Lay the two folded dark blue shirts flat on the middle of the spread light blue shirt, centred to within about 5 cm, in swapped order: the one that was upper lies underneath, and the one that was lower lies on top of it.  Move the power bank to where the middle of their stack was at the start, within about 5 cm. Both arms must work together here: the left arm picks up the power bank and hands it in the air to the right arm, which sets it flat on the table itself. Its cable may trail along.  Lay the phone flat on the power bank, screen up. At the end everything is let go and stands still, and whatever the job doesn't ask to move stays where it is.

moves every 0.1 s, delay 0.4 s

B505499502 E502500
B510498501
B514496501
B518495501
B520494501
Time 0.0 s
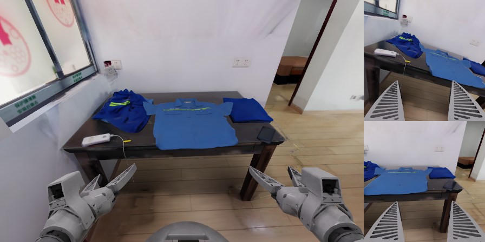C533 R575602336503536593600498497119e548563174 L442605334504539592595470508119e455562172 E500533

B521494501
B521493502
B521493502
B521493501
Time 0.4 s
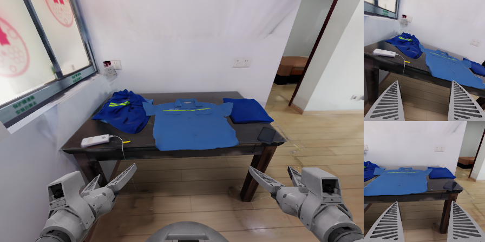C533 R576603335503536593600498497119e550564173 L444605333504539592595470509119e456563171 E500533

B521493501
B521494501
B521494501
B521494502
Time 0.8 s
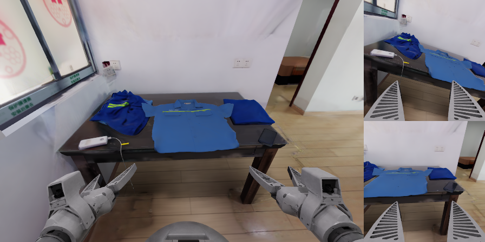C532 R575599336503536593600498497119e548561174 L442602334504539592595470509119e455560172 E500533

B521493502
B521493501
B521493501
B521493501
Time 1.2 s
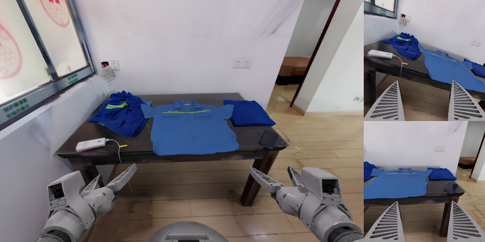C533 R580606335503536593600498498119e555567173 L448609332503539592595470509119e461566170 E500533

B521494502
B521494502
B521494501
B521493501
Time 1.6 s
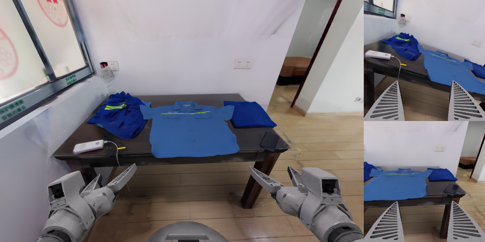C532 R574601339502536593600498498119e549563176 L441604336503539592595470510119e456562173 E500533

B521493501
B521493502
B522493502
B522493501
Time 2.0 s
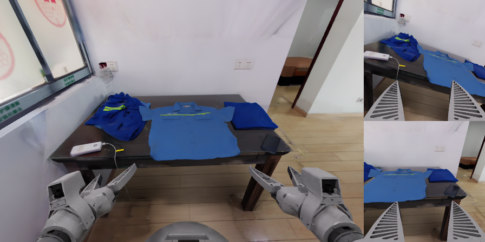C533 R581603334503536593600498497119e554564172 L448606332504539592595470509119e461563170 E500533

B522493501
B521494501
B521494501
B521494502
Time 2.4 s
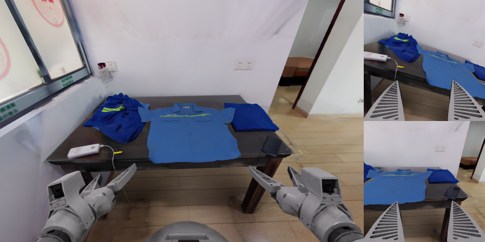C532 R577601336504536593600498497119e549562174 L444603335504539592595470508119e456561173 E500533

B521493502
B521493501
B521493501
B521493501
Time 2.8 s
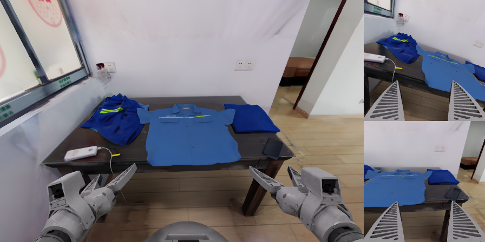C533 R576599336504536593600498496119e548561174 L443602335505539592595470508119e454560172 E500533

B521493502
B521494502
B521494502
B521494501
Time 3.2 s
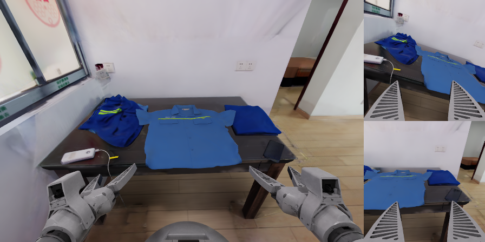C533 R576603336504536593600498497119e549565174 L443606334504539592595470508119e456564172 E500533

B521493501
B521493501
B521493501
B521493501
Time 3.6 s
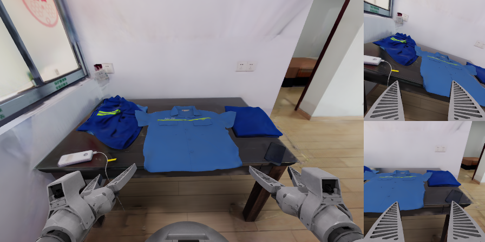C533 R578607337503536593600498498119e552568175 L445609334504539592595470509119e458567172 E500533

B521493502
B521493502
B521494502
B521494501
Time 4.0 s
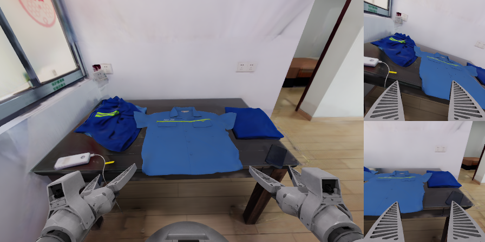C533 R580600342503536593600498498119e554562180 L447603339503539592595470509119e460561177 E500533

B522494501
B522493501
B522493501
B521493502
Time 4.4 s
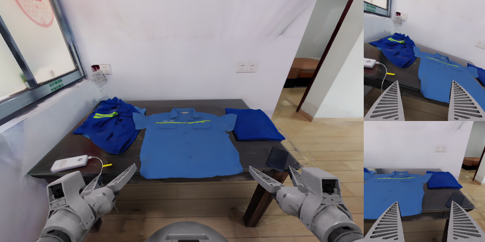C533 R579606336503536593600498497119e553567174 L446608334504539592595470509119e459566172 E500533

B521493502
B521493502
B521493501
B521494501
